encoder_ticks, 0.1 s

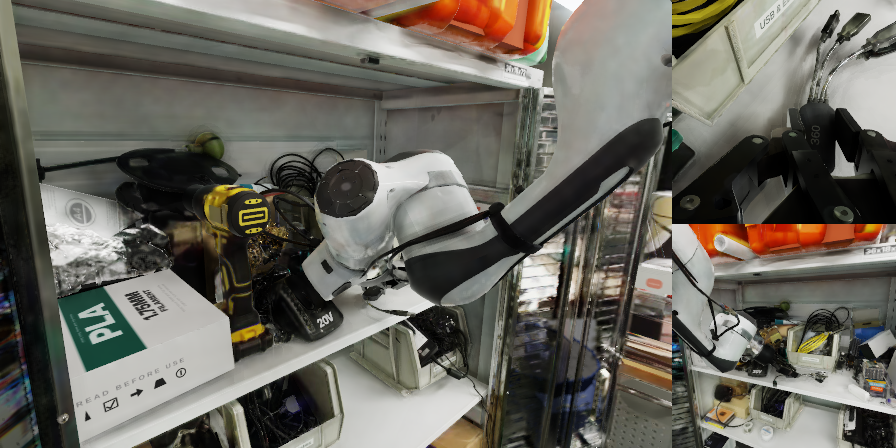R joints 2 21 16 -109 -78 131 -65, 713 87 27, 59 -52 -62, -68 -73 -5, 30. Camera 163 460 287, 86 -46 -21, -47 -88 1
2075,2292,2230,813,1157,3541,1308,30

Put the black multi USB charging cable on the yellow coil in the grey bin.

2049,2164,2224,725,1128,3608,1287,0
